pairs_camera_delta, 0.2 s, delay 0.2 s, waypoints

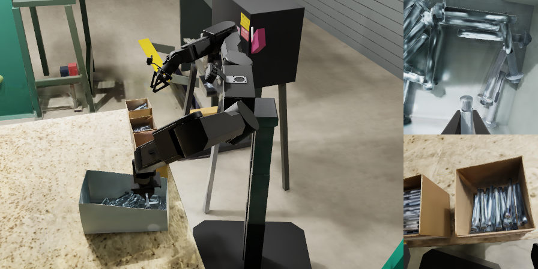R -218 -213 2107, -60 79 11, -21 -29 93, 99. L -194 221 1633, -2 73 69, 99 -10 13, 8. Base. Camera 1203, 0 -83 -56

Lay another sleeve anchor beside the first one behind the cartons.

R: position x=+0 y=+0 z=+0 rotation rx=+0.1 ry=+0.0 rz=+0.1 grip=+1 | L: position x=+2 y=-2 z=+1 rotation rx=+1.0 ry=-0.2 rz=-0.5 grip=-8 | base forward=+0 left=+0 turn_left=-0.1
